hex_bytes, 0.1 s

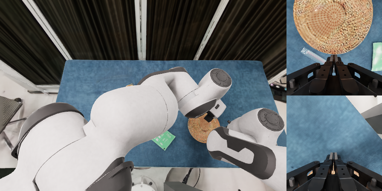R 350 772 122, 1 100 0, -71 1 -70, 1. L 221 761 245, -3 100 -1, -69 -2 -72, 1. Camera 843, -1 92 40, 100 1 0

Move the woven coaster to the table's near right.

8367E78218097FD800FFD8367E18227E8803800FFF
